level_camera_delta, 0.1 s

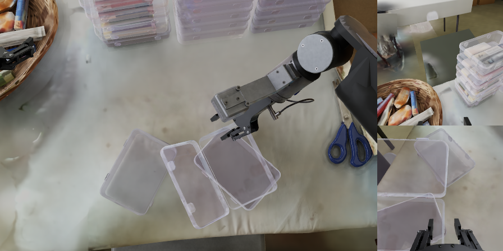R 68 786 186, -55 79 -28, -45 0 89, 35. L -322 669 316, 21 59 78, 96 1 -26, 70. Camera 889, 0 97 23, 100 0 0

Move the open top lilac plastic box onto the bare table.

R500520500500502500499
